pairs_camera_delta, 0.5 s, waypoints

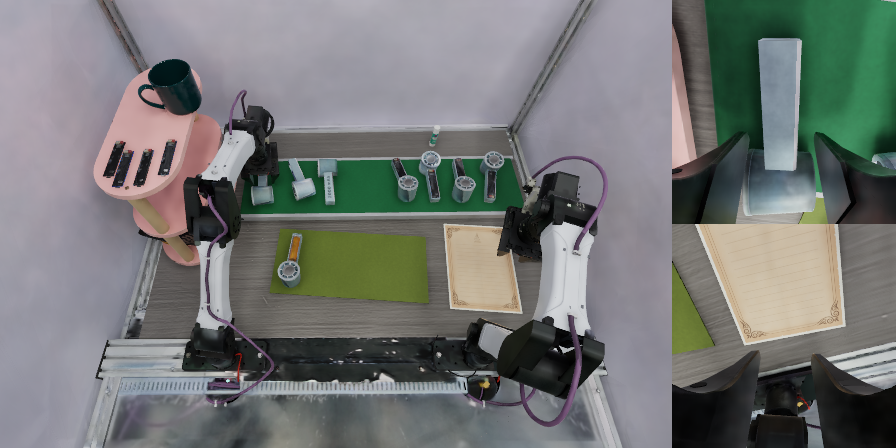R 406 66 852, 11 19 98, 96 25 -16, 43. L -224 -138 1119, -8 20 98, 99 -9 10, 54. Camera 966, -2 -49 -87

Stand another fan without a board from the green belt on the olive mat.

R: position x=+0 y=+0 z=+0 rotation rx=+0.1 ry=+0.0 rz=+0.0 grip=+1 | L: position x=+0 y=-2 z=-2 rotation rx=+0.0 ry=+0.1 rz=+0.1 grip=-42
